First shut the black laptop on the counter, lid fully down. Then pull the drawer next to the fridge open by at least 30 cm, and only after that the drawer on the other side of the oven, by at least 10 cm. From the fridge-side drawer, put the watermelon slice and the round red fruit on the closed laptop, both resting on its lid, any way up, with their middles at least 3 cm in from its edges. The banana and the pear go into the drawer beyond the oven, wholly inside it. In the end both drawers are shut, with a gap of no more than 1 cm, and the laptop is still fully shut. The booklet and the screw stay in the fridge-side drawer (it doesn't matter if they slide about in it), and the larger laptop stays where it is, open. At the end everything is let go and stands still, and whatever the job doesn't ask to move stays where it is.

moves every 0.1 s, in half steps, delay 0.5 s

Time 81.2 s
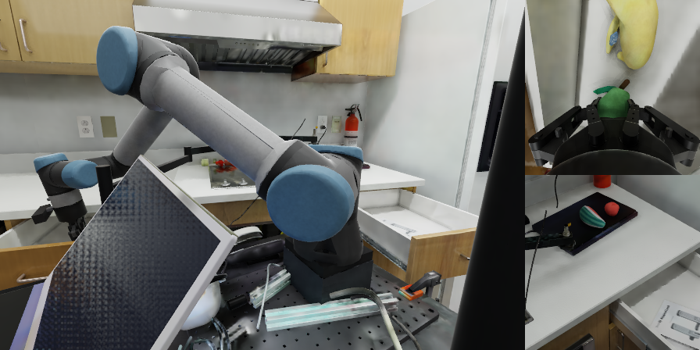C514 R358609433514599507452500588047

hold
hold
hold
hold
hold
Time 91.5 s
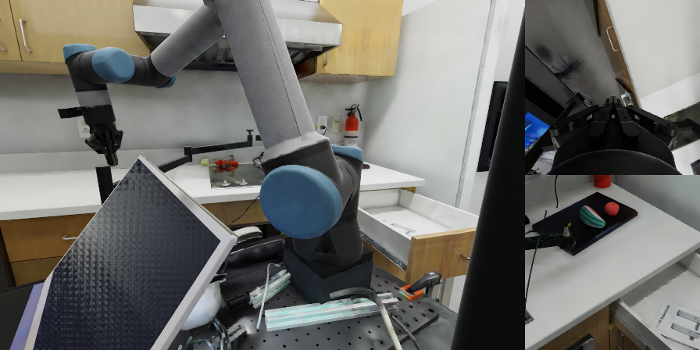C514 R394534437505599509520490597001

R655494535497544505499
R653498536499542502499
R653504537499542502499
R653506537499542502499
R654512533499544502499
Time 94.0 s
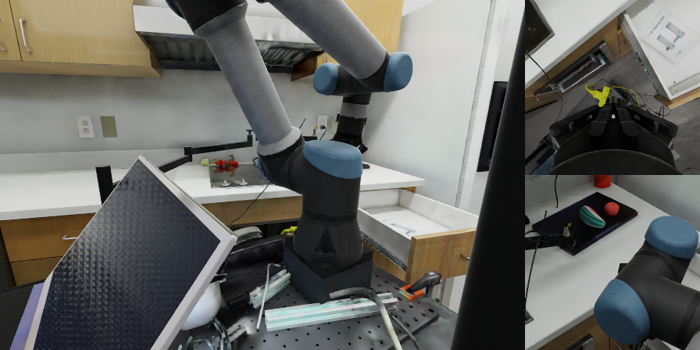C514 R568547443489599513592515464001

R638536429508542512499
R638534429507542510499
R638534429507542510499
R638534429507540510499
R638536429510542512499
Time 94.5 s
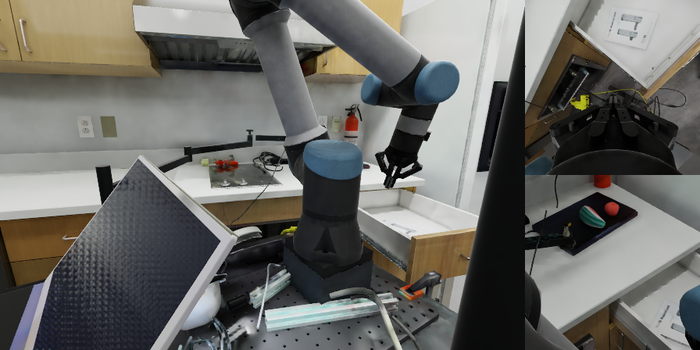C514 R596555428486597522577525440001

R635546434510540512499
R635556441510540512499
R621574459509534510499
R609586474511528509499
R581602499512518507499
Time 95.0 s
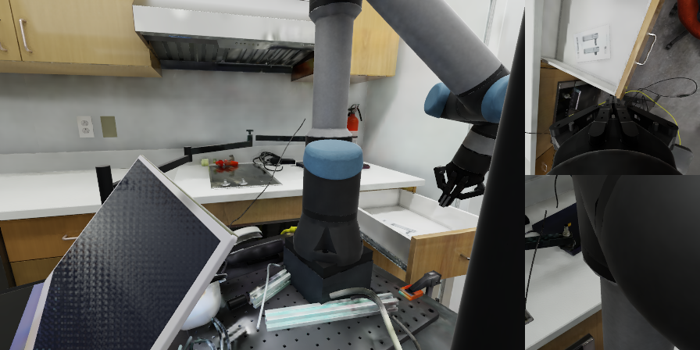C514 R630564410486593533548535420001

R567610513512512507499
R545616530512506505499
R536618537511502503499
R524604537511500501499
R521588534509500502499
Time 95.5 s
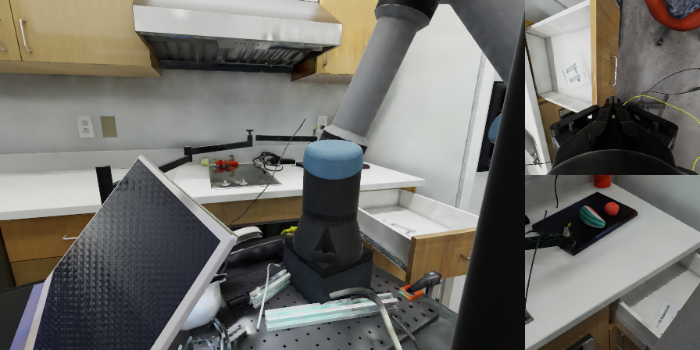C514 R657581401488589544524545414001

R515556523507500502499
R510538518
R505516509
R502506508
R501500504
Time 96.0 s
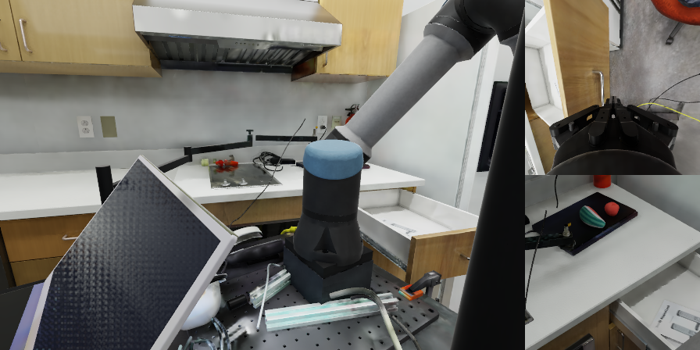C514 R664605407488585551520553418001

R499498504
R501498504
R501498504
hold
hold
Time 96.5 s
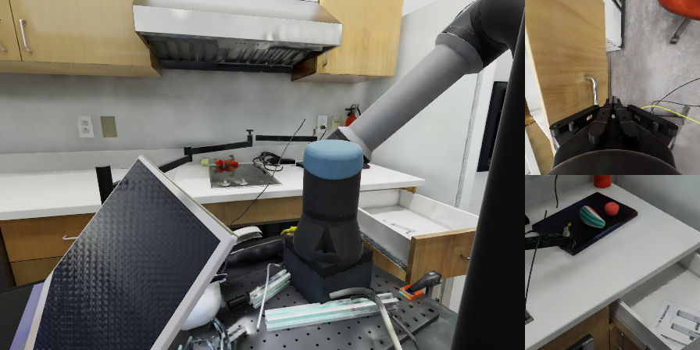C514 R666610409487584553520554419001

hold
R497500509
R494500516
R493500525
R493500527
R493500527
R493500525
R490500530
R490500536502500501499
R486500557
R481500570
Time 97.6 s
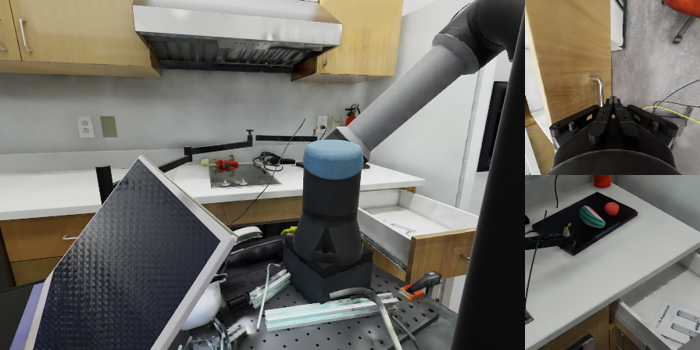C514 R665610414487584553520554418001

R473500598504500501499
R469502612
R463502632507500502499
R461504641
R460502646505500503499
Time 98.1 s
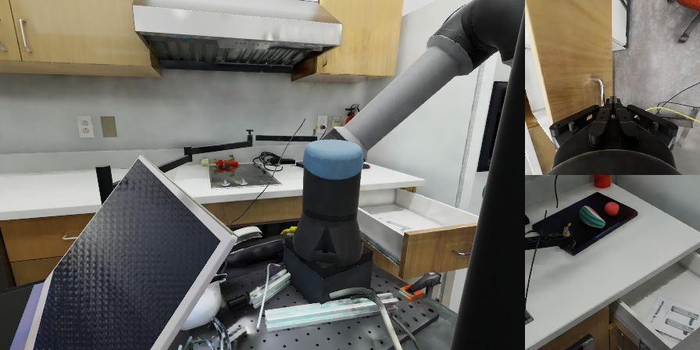C514 R663610422487583553520555419001

R460504646505500503499
R462502643507500502499
R462504645
R462502643504500501499
R462504645505500503499
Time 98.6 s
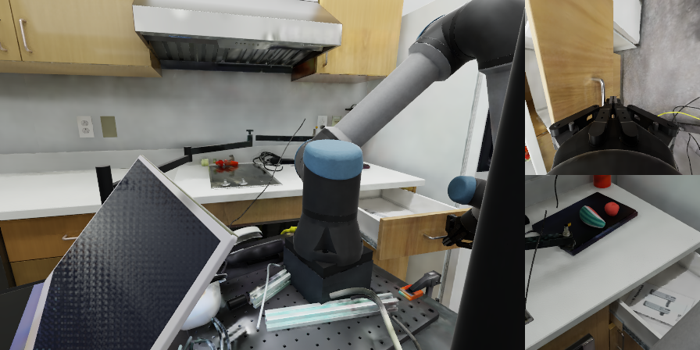C514 R655610452486582556520558421001

R463504641
R465504640505500503499
R468502622
R473502611504500501499
R480504585
